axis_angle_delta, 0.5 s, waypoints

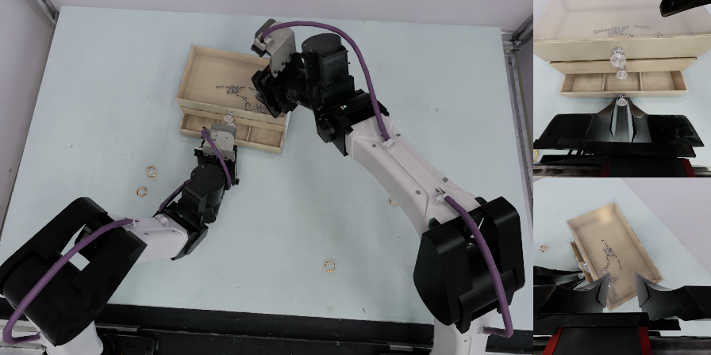R 518 23 124, 54 68 -49, 80 -60 5, 50. L 423 103 18, 93 -14 -33, -15 -99 -1, 18. Camera 147 1 753, 28 2 -96, 6 -100 0

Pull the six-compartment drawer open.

right position: -1.2 -0.6 -2.7; rotation: -0.44 0.89 0.07 5.2; gripper: 5.0
left position: -5.5 0.9 0.1; rotation: -0.41 -0.23 0.88 0.5; gripper: 0.0
